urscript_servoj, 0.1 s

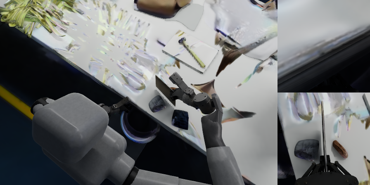R joints -61 119 56 -103 62 31 42, 445 -155 216, 21 52 -83, 96 -25 9, 4. L joints 32 6 21 -106 4 27 -5, 296 43 -117, 65 -37 -67, -42 -90 9, 9. Camera 124 -150 1014, 25 17 -95, 57 -82 0
servoj([-1.0601, 2.0824, 0.9690, -1.7961, 1.0771, 0.5356, 0.7385]) # right
rq_move(241) # right
servoj([0.5619, 0.0977, 0.3718, -1.8508, 0.0762, 0.4656, -0.0814]) # left
rq_move(225) # left

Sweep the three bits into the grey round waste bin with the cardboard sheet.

servoj([-1.1209, 2.0797, 0.9997, -1.7899, 1.0648, 0.5371, 0.7390]) # right
rq_move(255) # right
rq_move(255) # left
